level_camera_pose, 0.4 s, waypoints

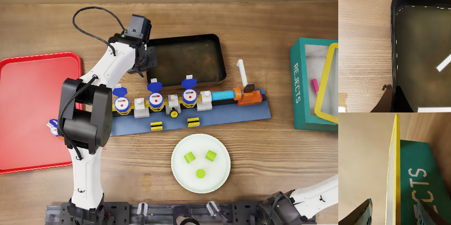R 595 822 363, -33 9 94, 15 99 -4, 43. L -77 864 456, 13 95 29, 98 -18 12, 3. Camera 906, 0 95 31, 100 0 0
R649706341467509594515599496043 L481716364513595529598482512003

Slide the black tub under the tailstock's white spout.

R649705341467509594515599496044 L493714365515595528597480515000
